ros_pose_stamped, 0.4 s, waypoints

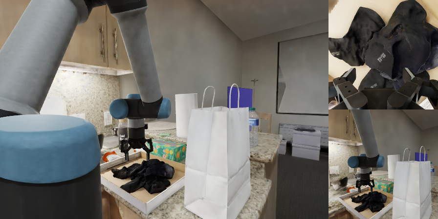R 406 337 96, 0 0 -100, 67 -74 0, 85. Camera -49 -235 386, 75 66 -8, 66 -75 -2
pose: {position: {x: 0.4065, y: 0.3369, z: 0.0964}, orientation: {x: 0.934, y: 0.358, z: 0.002, w: 0.001}}
gripper: {position: 0.0849}

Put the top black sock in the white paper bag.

pose: {position: {x: 0.4054, y: 0.3367, z: 0.0495}, orientation: {x: 0.934, y: 0.357, z: 0.001, w: 0.001}}
